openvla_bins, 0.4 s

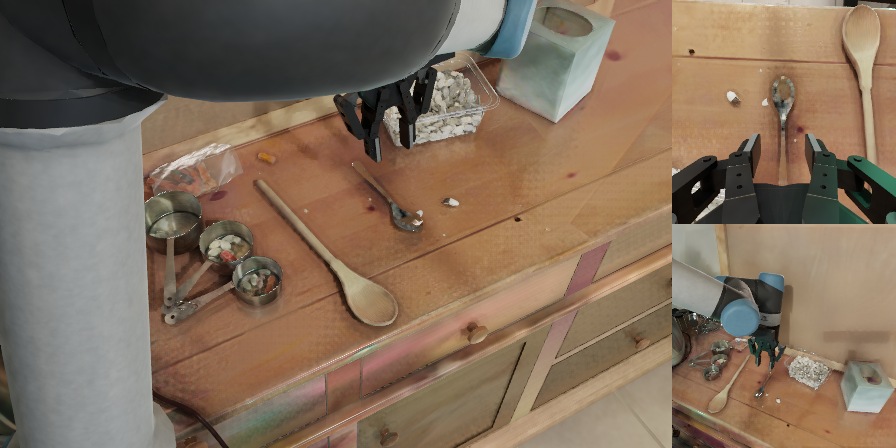R 70 -106 873, 11 77 63, -87 38 -31, 40. Camera 711, -1 -65 -76

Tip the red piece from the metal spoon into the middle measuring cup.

done
